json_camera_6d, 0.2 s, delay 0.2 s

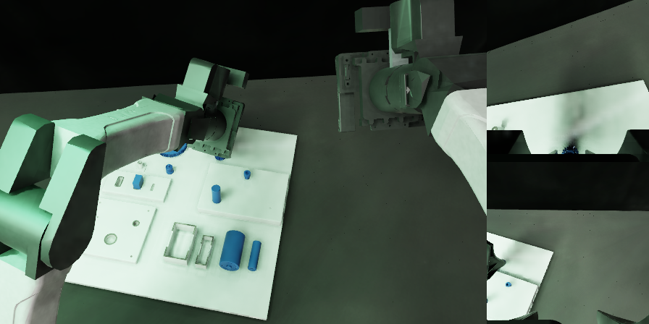R 180 -59 691, -11 -12 99, 99 -9 9, 70. L -45 -25 893, 25 -4 97, 93 28 -23, 32. Camera 717, 0 -63 -78
{"right": {"position": [0.180, -0.059, 0.691], "rotation": [-0.073, -0.988, -0.132, 0.992, -0.086, 0.095], "gripper": 0.070}, "left": {"position": [-0.045, -0.025, 0.893], "rotation": [0.258, -0.960, -0.106, 0.934, 0.276, -0.226], "gripper": 0.032}}

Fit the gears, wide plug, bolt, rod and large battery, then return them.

{"right": {"position": [0.180, -0.059, 0.691], "rotation": [-0.073, -0.988, -0.134, 0.992, -0.086, 0.095], "gripper": 0.069}, "left": {"position": [-0.046, -0.023, 0.895], "rotation": [0.256, -0.962, -0.100, 0.936, 0.272, -0.225], "gripper": 0.032}}
